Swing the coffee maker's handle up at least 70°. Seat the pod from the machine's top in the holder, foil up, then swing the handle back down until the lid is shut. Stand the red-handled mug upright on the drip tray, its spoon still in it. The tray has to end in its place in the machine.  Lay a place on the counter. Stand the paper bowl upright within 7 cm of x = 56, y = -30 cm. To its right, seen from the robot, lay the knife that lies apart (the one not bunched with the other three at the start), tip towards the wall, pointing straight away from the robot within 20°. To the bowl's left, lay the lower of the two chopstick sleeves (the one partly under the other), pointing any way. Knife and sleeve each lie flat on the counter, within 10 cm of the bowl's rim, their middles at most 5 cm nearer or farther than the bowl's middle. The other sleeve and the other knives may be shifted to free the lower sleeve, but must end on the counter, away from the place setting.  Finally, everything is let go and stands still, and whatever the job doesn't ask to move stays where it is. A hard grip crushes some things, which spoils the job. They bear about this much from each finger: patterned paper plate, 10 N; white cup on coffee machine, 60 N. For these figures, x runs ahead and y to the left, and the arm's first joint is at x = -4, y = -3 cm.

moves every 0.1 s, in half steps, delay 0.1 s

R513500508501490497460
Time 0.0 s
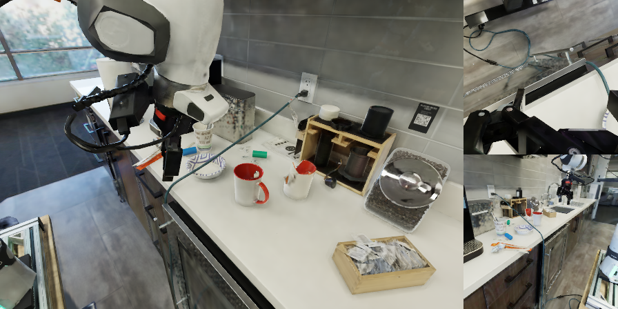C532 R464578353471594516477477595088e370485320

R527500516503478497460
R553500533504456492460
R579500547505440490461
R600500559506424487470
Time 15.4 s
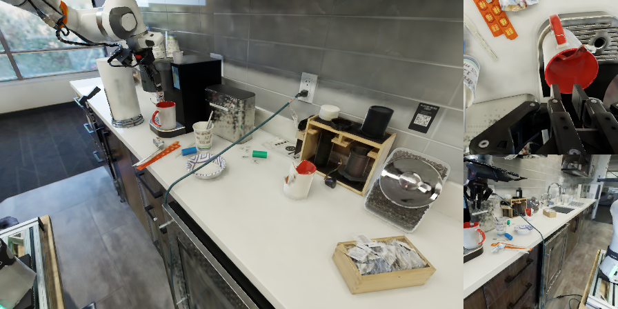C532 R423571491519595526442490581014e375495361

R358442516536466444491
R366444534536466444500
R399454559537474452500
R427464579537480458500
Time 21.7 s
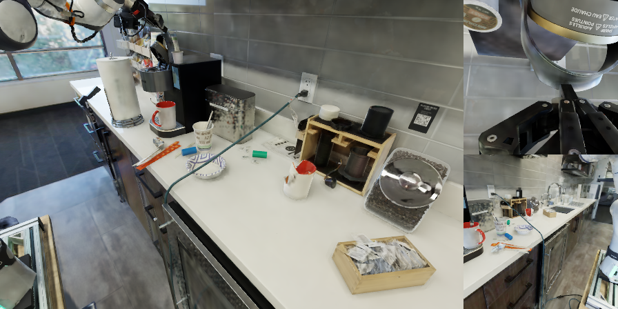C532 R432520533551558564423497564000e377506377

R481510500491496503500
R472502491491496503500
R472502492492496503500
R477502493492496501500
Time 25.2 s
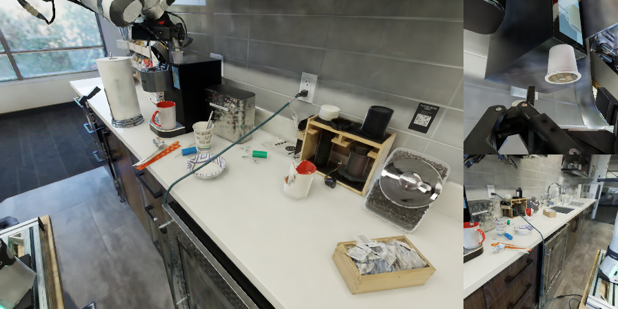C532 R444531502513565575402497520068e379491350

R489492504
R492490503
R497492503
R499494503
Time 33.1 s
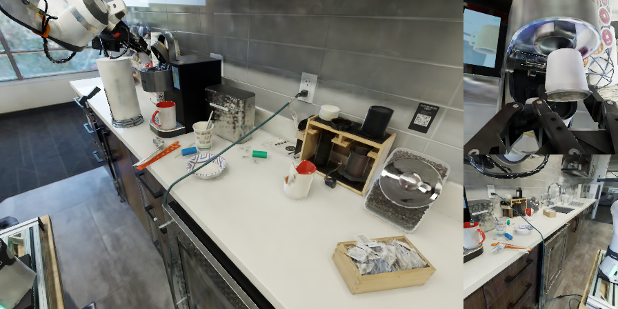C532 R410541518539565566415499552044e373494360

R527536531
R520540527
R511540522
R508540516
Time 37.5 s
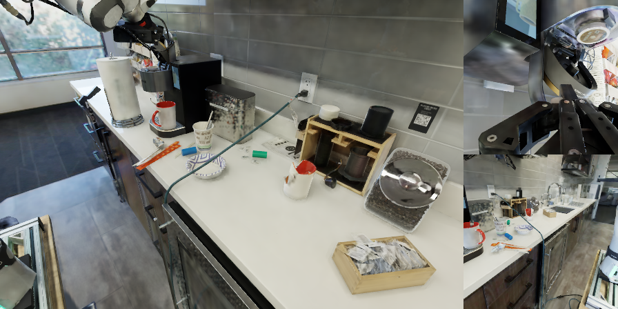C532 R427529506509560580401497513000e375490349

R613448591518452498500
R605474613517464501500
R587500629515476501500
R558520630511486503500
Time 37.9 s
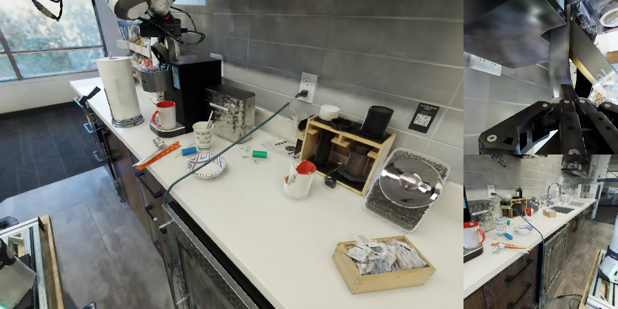C532 R439523513493556583400499492000e385495357

R535530623509492503500
R522530604506498500500
R519524589
R522512560
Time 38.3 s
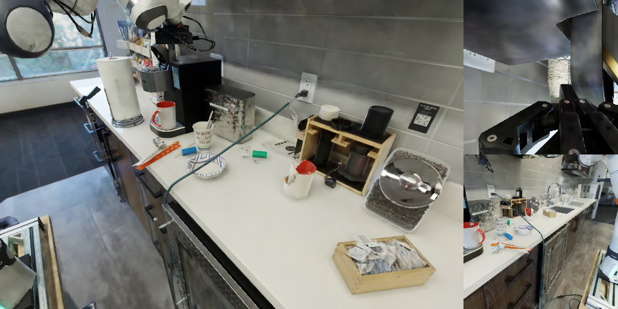C532 R442529528488553584401499486000e393506369

R521504539
R509502522499506504500
R503500508499506504500
R493500498499508503500
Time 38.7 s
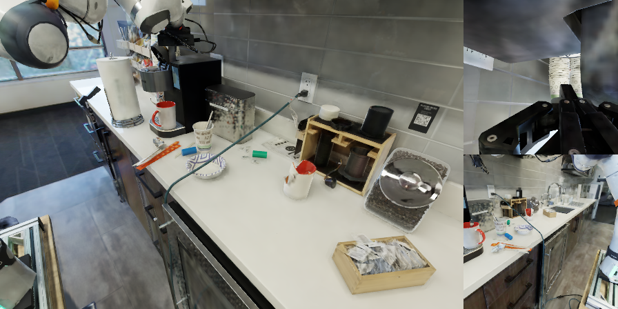C532 R442530533488551585401500486000e394510374

R485500492499510503500
R470500480499514503500
R458500468497516503500
R446502457497518505500
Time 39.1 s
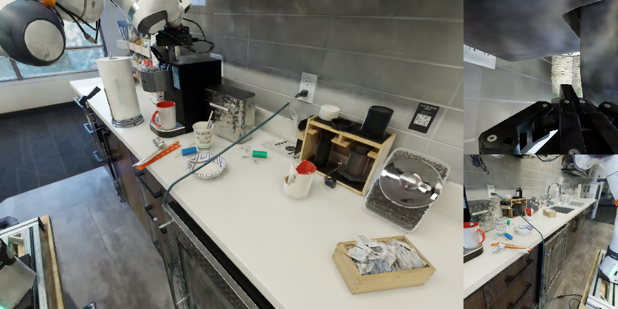C532 R441529533491551586401501489000e393509372

R437506449496518506500
R432512442496518506500
R433520438496520506500
R437528437496516506500
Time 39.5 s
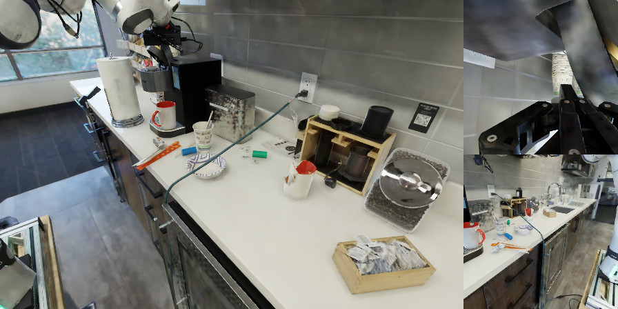C532 R433528528496550586400500496000e387502367

R441534435496512506500
R445538436495508504500
R449540437497506503500
R453544442494504500500
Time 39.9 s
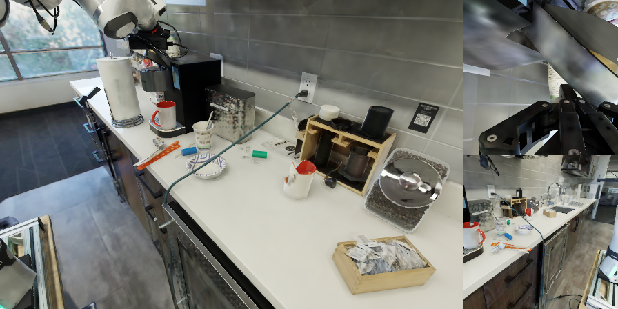C532 R424532522499551586400498500000e381496360

R455548447491502499500
R463548453489498497500
R470548460487498500500
R479544467487498500500
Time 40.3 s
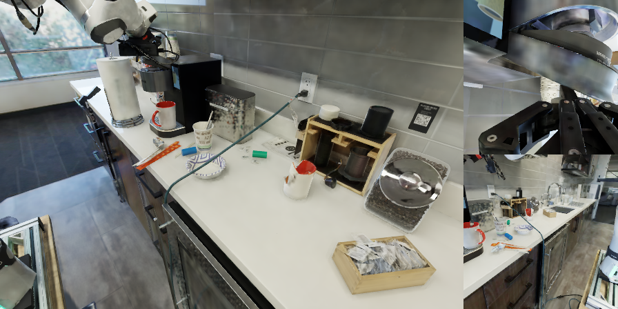C532 R417539516499554584400498500000e377492355

R482542472485498501500
R485538475487496500500
R487536479487496500500
R492530482489498499500
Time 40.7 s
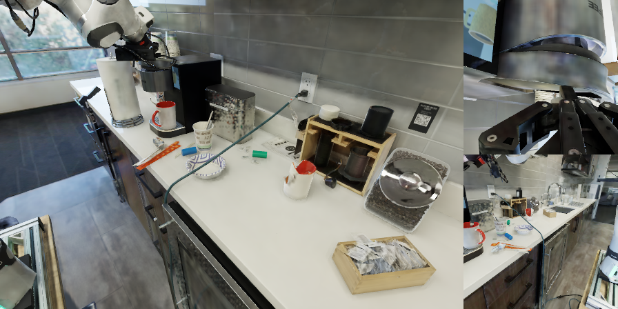C532 R414544513497558581400498498000e376492354

R495526485491498499500
R498522488492500501500
R499520492494500500500
R502518493
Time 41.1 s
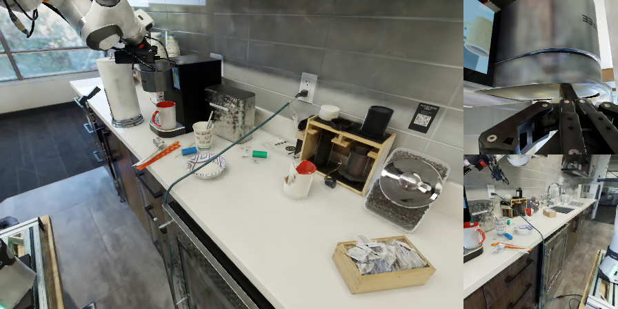C532 R413547511496560580400498497000e375491354

R502514493
R503512495
R503512495
R503512495
R503512495
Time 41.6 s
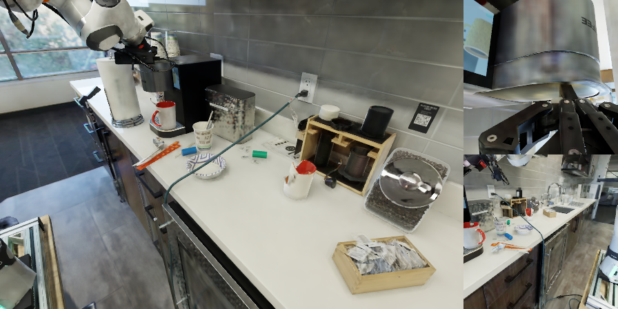C532 R413548511496560580400499496000e375491354

R503512495
R503512495
R503512495
R503512495
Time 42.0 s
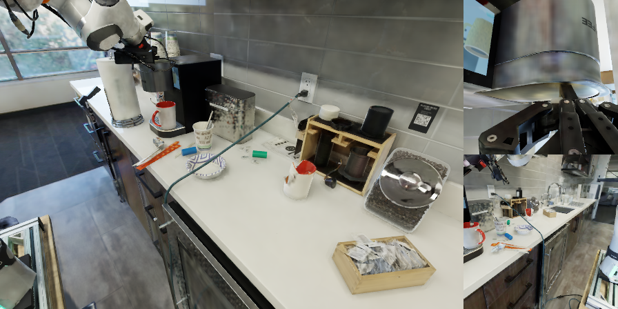C532 R413548511497561579400499497000e375491354

R503512495
R503512495
R503512495
R503494478
R504476463
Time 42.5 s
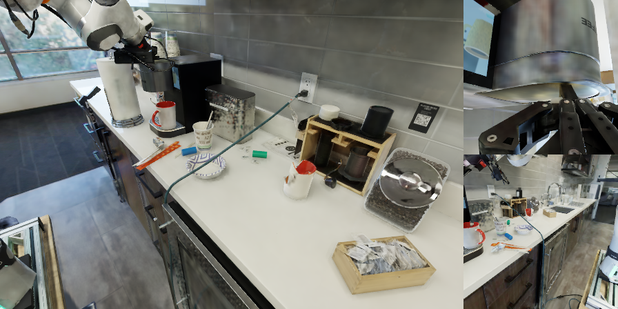C532 R413548511497561579400499497000e375491353

R514476441494504502526
R522474425492508503526
R540502411484516503524
R553526405480522504514
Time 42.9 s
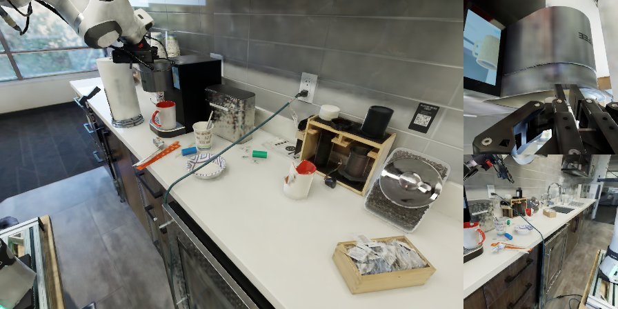C532 R415549503497565576400497498016e373489349

R567554398474528504505
R575570395472532505500
R578580398470532506500
R578584405473532507500
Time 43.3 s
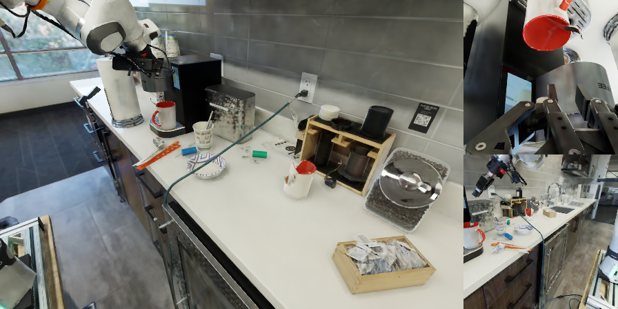C532 R425561487504577564401495513026e371487343

R577590420473532507500
R577596432473532507500
R575604448474532504500
R576612462474532504500
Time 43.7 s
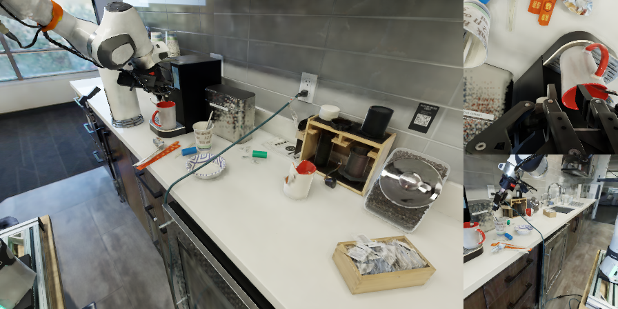C532 R436580470510588546405495530026e374488343

R575618477477528506500
R573620491481526506500
R561614513489518504500
R554606535494514502500
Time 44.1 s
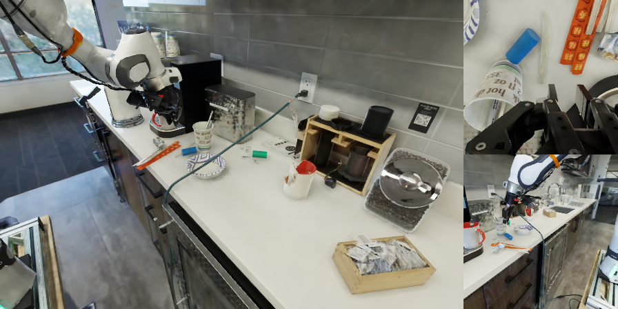C532 R446601458513595529410498545026e381491348

R539580554502506499500
R530558566508502497500
R522524566511500496500
R519498563511500496500
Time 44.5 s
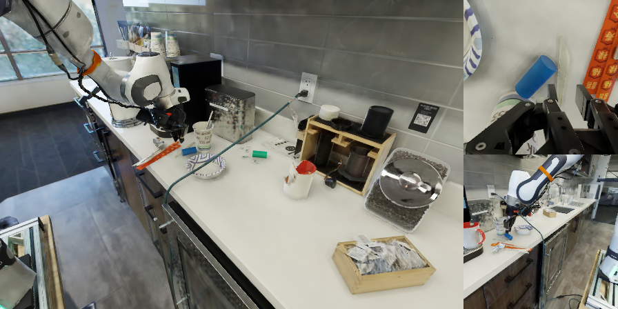C532 R449617456511597523413499549026e388496355

R518480559511500494500
R516472556511500494500
R516474554511500494500
R513476551511500494500
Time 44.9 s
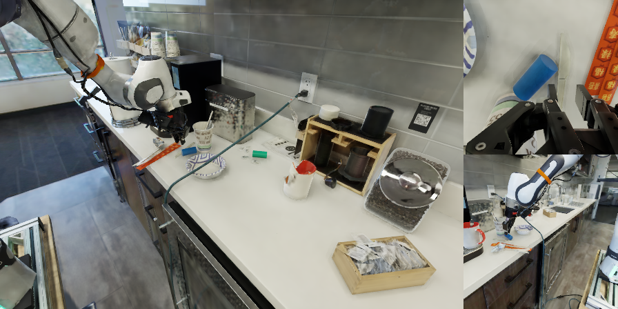C532 R450618458512597523413499549026e390497357

R513482544509498495500
R508492531506498498500
R506500517
R504502505
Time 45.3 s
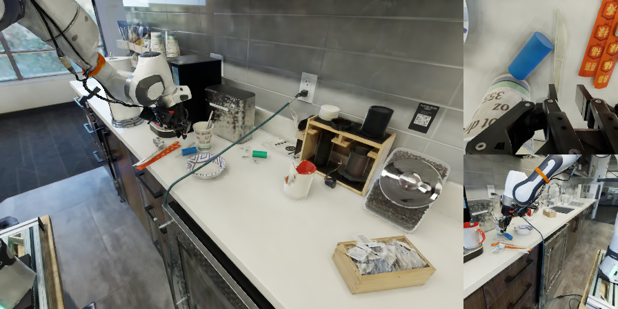C532 R451616464514595527412499548026e390498358

hold
hold
R497498497
R497496497
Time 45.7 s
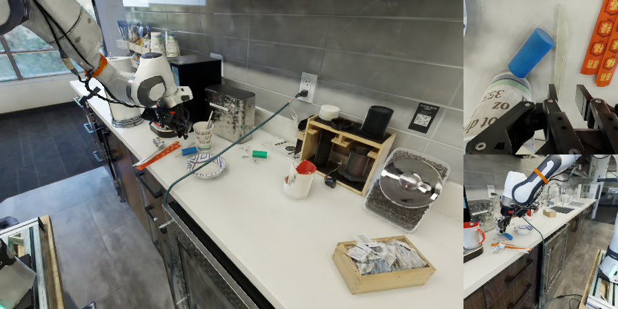C532 R452616465514595527413499549026e390498359

R497496497
R497498497
R497498497
R497498497
R497498497
R497498497
R500514500500502500500
R501530502500504500500
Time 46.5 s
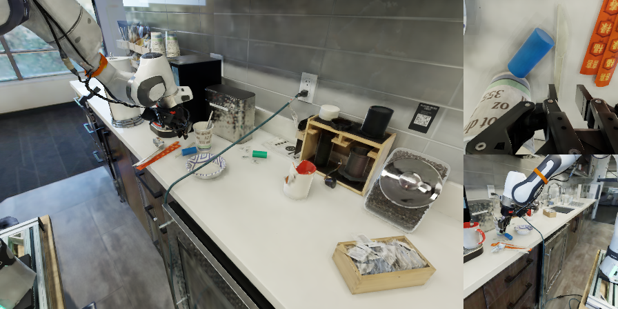C532 R452616465513595527412499548026e391499359

R504546505
R507562508500506500500
R508564512500506500500
R508562512499506498500
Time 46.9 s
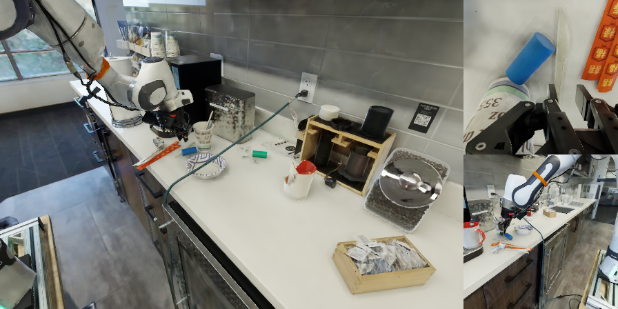C532 R452621464513595527413498548026e392500361

R509550516501506497500
R510540518501506497500
R510532518
R511528515
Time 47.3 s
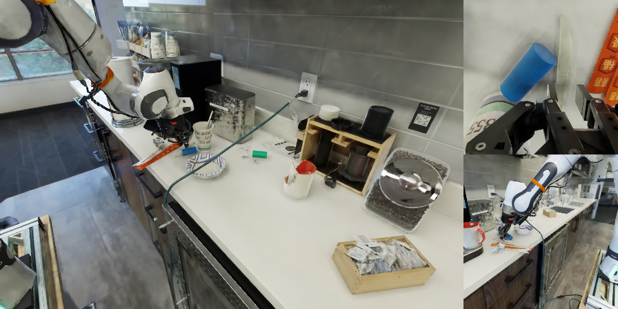C532 R452627465513595528413497549026e394503364

R511526513
R510524511
R510522511
R510520511
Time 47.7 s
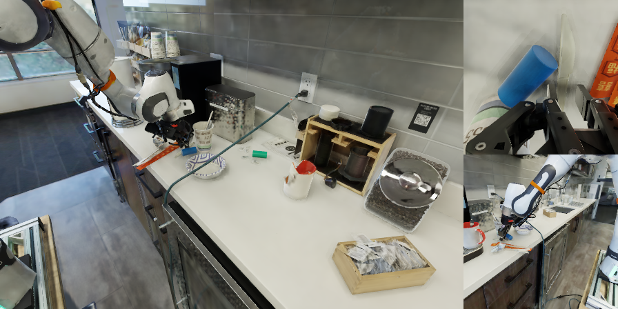C532 R452630466513595528413497549026e395504365

R508518510
R508514510
R508512510
R508510510
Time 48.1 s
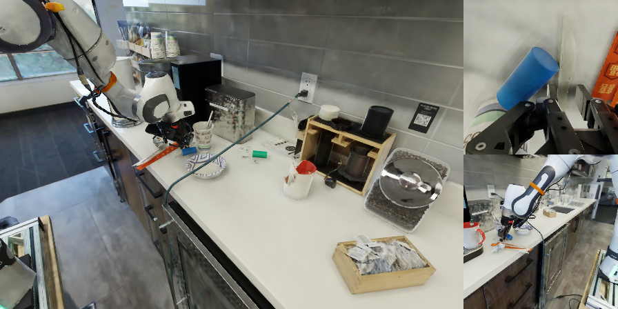C532 R452631466513595528413497549026e395505366

R509510509499504496474
R507510508499504498474
R504508505499502498476
R503502501498502501486
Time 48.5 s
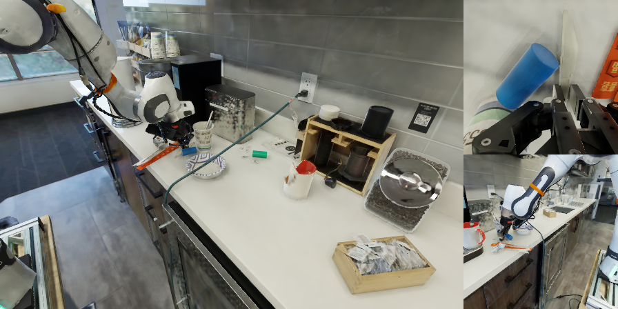C532 R453631467514595528413498550012e395505366

R502502499498502501490
R500502500498502501490
R499502498498502501490
hold
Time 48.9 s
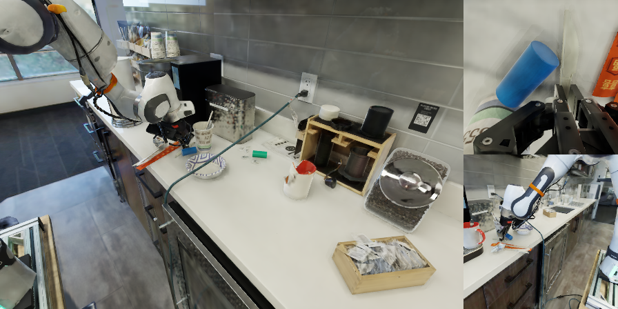C532 R453631467515595528414499551010e395505367

R499502496
R499502496
R499502496
R499502496
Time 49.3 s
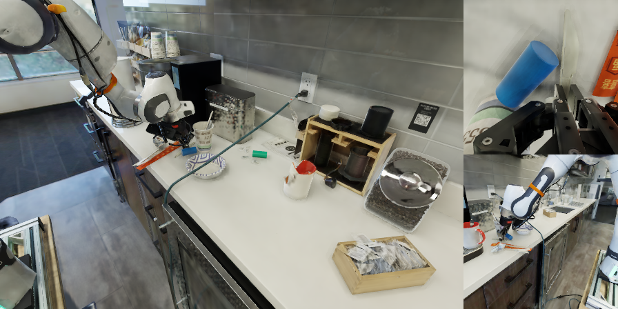C532 R453631467515595528414499551010e395505367

R499502496
R499502496
R499502496
hold
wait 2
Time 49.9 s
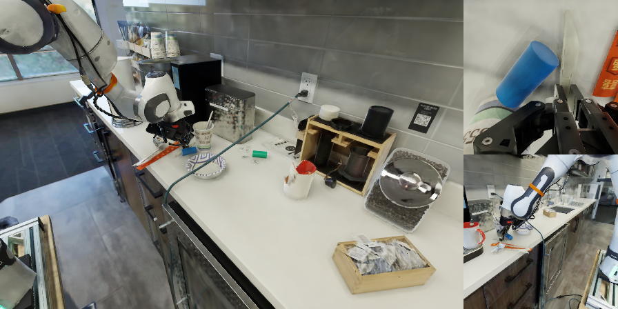C532 R453631467515595527414499551010e395505367

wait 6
R493480498
R485458499
R477424487
R470392474
R470370447504512499490
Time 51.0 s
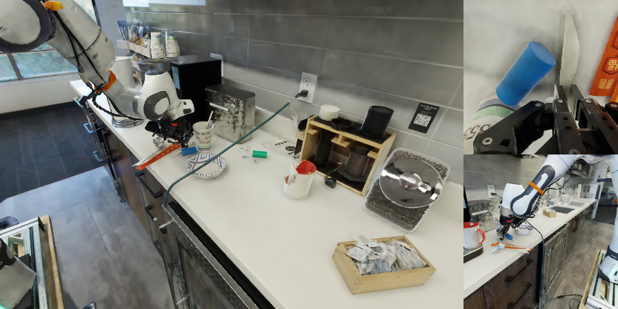C532 R452628467514596525414499551010e393504365

R467362420504524501490
R472372383504548501490
R481384355504566501490
R507410337504586499490
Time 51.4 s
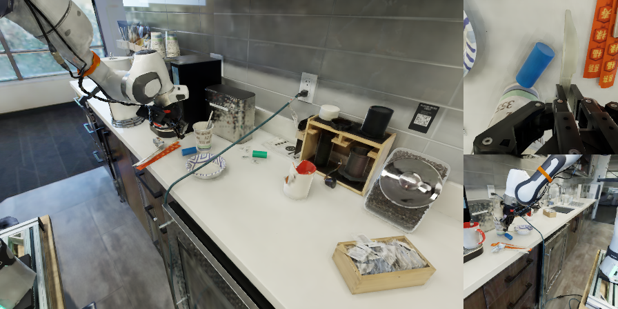C532 R451612457518596523422499563010e386495355

R527430335503600497490
R548454347505608496490
R561470362505612496490
R570480375506612498490
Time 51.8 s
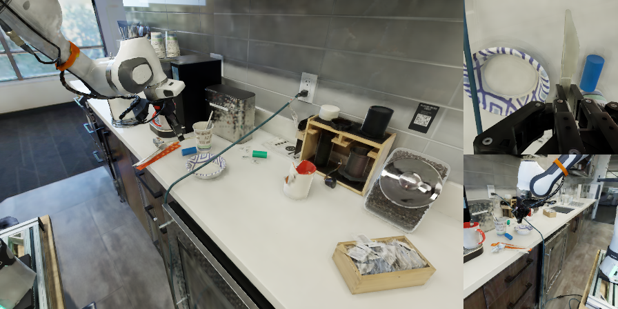C532 R457604434528596510463501593010e378488343

R577486384506614498490
R581486389505614496490
R585484396505614496490
R594486397505612496490
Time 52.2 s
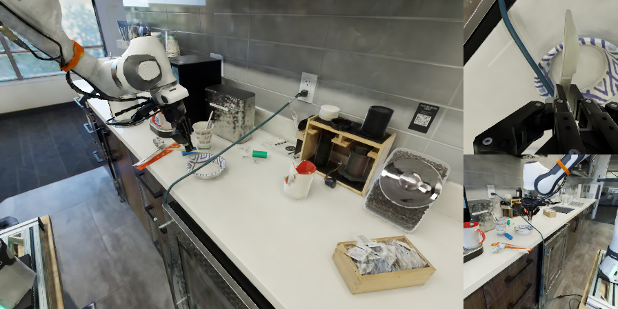C532 R468603414529595492521501598010e379488340

R602492396505612496490
R612502393503612497490
R618508391504612499490
R621514396504614499490
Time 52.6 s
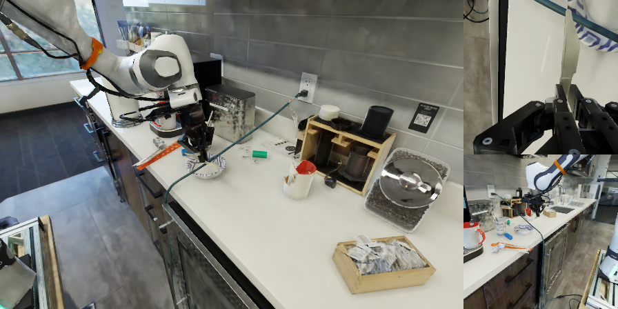C532 R482602394522595476572500570010e384490341

R625518399506614500490
R626520403506614500490
R627520407506614500490
R630520408506614498490
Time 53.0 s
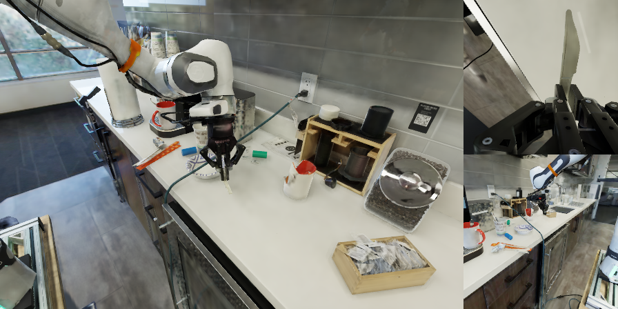C532 R499603374506594467599499517010e396495345

R634520409506614498490
R633522413506608498490
R633522418506602498490
R619542433506586498490
